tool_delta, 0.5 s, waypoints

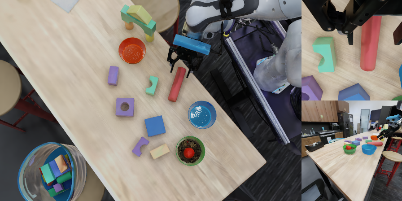R 122 1159 341, -25 65 -72, 94 -1 -33, 66. Camera 1243, 0 98 19, 100 0 0

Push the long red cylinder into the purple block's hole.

R543505542499500499501
